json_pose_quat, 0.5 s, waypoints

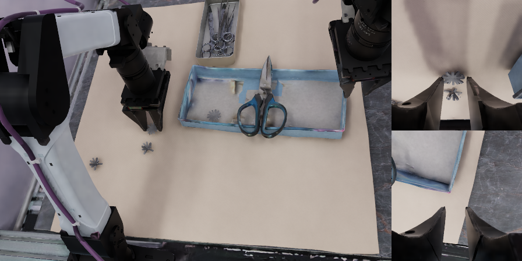R 335 -57 128, 27 15 -95, 27 -96 -7, 28. L 290 333 18, -4 0 -100, 6 -100 0, 28. Camera -82 -29 703, 45 32 -84, 24 -94 -23
{"right": {"position": [0.335, -0.057, 0.128], "rotation": [0.055, -0.979, -0.127, -0.147], "gripper": 0.028}, "left": {"position": [0.290, 0.333, 0.018], "rotation": [0.000, 0.999, 0.029, -0.019], "gripper": 0.028}}

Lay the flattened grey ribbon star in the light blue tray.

{"right": {"position": [0.334, -0.057, 0.128], "rotation": [0.056, -0.979, -0.128, -0.146]}, "left": {"position": [0.350, 0.243, 0.092], "rotation": [-0.003, 1.000, 0.010, -0.003], "gripper": 0.026}}
